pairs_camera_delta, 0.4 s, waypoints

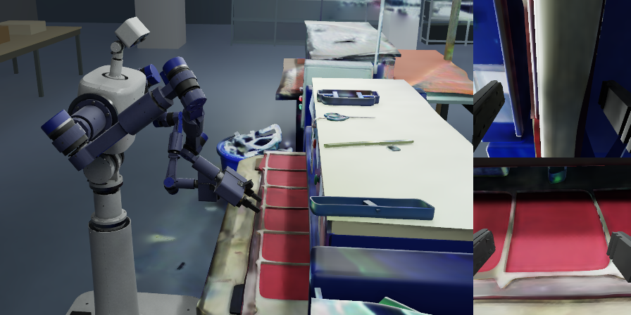R 68 155 1845, 81 57 11, -13 36 -93, 73. L -23 127 2469, 99 4 -12, 0 94 34, 60. Base. Head -3 48. Camera 993, 0 -94 -34

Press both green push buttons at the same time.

R: position x=+2 y=-2 z=+0 rotation rx=-0.5 ry=-0.1 rz=-0.7 grip=-5 | L: position x=-32 y=-64 z=-22 rotation rx=+0.1 ry=+0.1 rz=+0.3 grip=-13 | base forward=+0 left=+0 turn_left=+0.1 | head pan=+0.1 tilt=-0.1
